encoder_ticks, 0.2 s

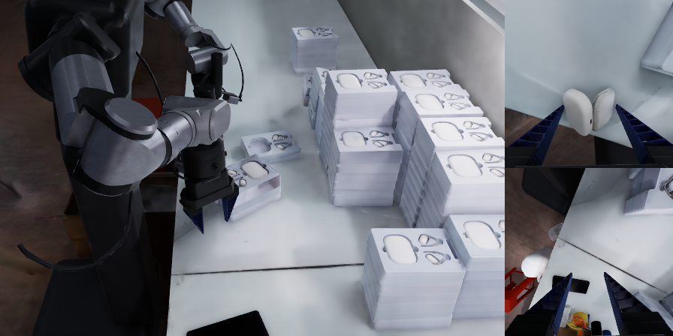R joints -45 -83 62 -138 -62 75 -139, 231 -269 152, 1 1 -100, 86 51 1, 63. L joints -26 67 -59 -114 51 65 4, 212 271 17, 0 0 -100, 48 -88 0, 102. Camera 266 -1056 935, 5 78 -62, 100 -7 0
1534,1105,2749,477,1346,2901,463,63,1753,2812,1374,749,2623,2786,2097,102

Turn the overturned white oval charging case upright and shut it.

1534,1105,2749,477,1346,2901,463,63,1753,2810,1372,751,2621,2786,2097,99
